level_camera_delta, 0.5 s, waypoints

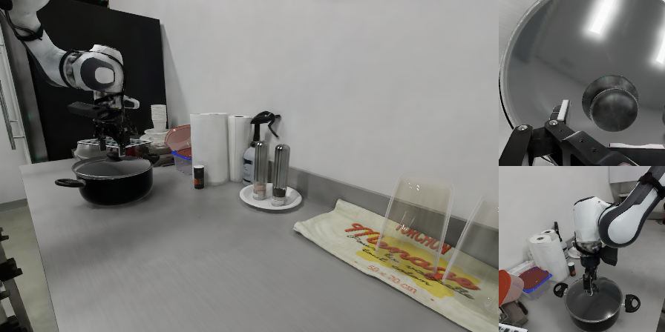R -473 243 839, -10 99 2, -91 -10 39, 88. Camera 400, 1 31 95, 100 -4 0

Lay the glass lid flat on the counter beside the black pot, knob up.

R503502502499501497496
